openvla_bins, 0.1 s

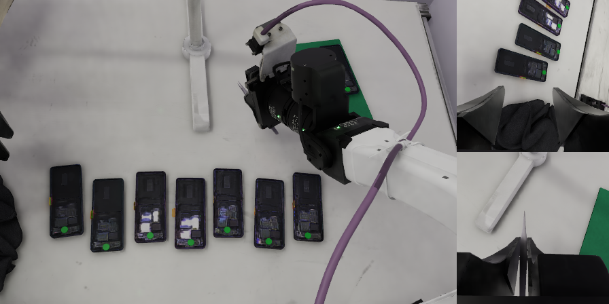R 40 -98 741, -51 -46 73, 83 -49 27, 8. L -327 -20 621, 79 30 53, 33 51 -79, 60. Camera 722, 11 -44 -89

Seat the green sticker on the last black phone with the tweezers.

136 122 133 129 128 133 0 128 128 128 128 128 127 177
